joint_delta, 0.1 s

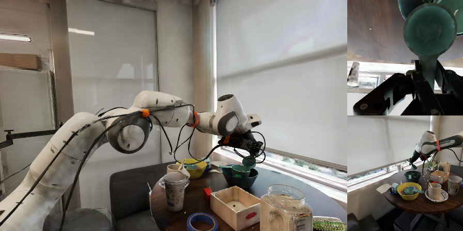R joints -10 38 14 -68 -8 141 -1, 877 9 154, 59 6 -81, -10 99 0, 23. Camera 169 -554 402, 44 90 -6, 90 -44 -2

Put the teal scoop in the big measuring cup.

R547529478554485457542477
